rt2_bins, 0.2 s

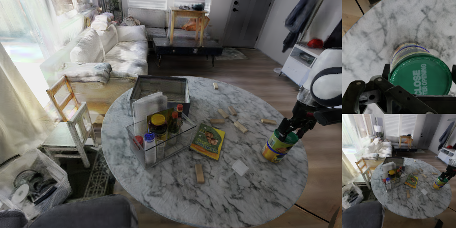R 415 -198 134, -11 5 -99, 42 91 0, 86. Camera 396 480 596, 56 -53 -63, -64 -77 7

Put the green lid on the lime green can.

0 128 128 128 128 128 128 124
